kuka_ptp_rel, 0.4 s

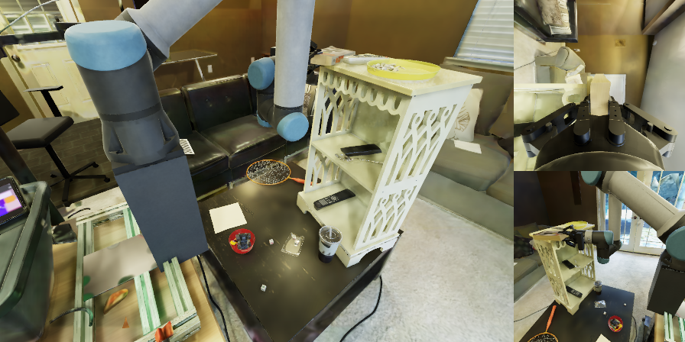R joints -191 -32 123 -271 -64 -90, 611 128 756, 97 26 0, 0 -1 100, 28. Camera -8 -514 907, 40 71 -58, 86 -51 -3

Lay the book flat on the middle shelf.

PTP_REL {A1 2.28, A2 -4.28, A3 7.05, A4 -2.64, A5 -5.63, A6 -0.16}
GRIP(0.0)
